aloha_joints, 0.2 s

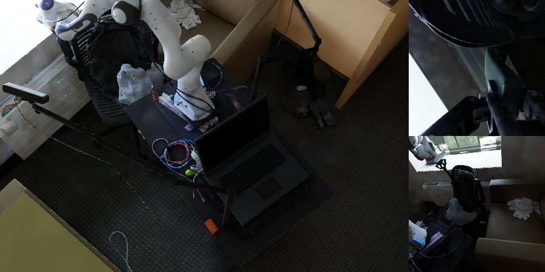R joints 13 51 25 -79 -37 135 -27, 670 393 103, 24 -1 -97, -95 21 -24, 24. Camera -975 583 1856, 37 -26 -90, -56 -83 1
[0.235, 0.896, 0.435, -1.387, -0.652, 2.352, -0.463, 0.27]

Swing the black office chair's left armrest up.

[0.224, 0.965, 0.469, -1.264, -0.587, 2.254, -0.543, 0.00]
